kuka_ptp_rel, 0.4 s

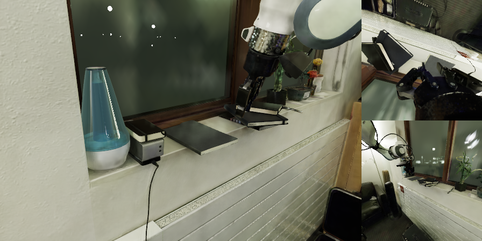R joints -8 16 23 -103 -17 133 9, 684 139 99, 30 -5 -95, -26 96 -13, 45. Camera 317 683 278, 72 -62 -31, -65 -76 0

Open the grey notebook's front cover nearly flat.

PTP_REL {A1 1.31, A2 9.87, A3 0.72, A4 13.13, A5 0.03, A6 -14.89, A7 -13.65}
GRIP(43.8)
